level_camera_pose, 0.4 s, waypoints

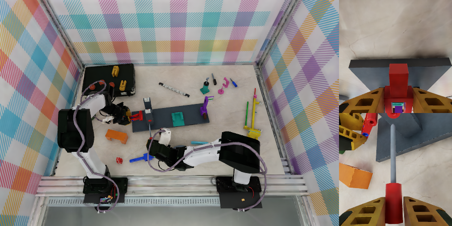R -96 889 350, -52 56 64, 79 60 11, 16. L -221 907 489, 50 86 6, -12 -1 99, 26. Camera 960, -1 87 50, 100 1 0
R476722337448556564579560511016 L445727372550586506488499599026

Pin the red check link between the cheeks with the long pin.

R476722337448556564579560511000 L447728374551586506488500599000
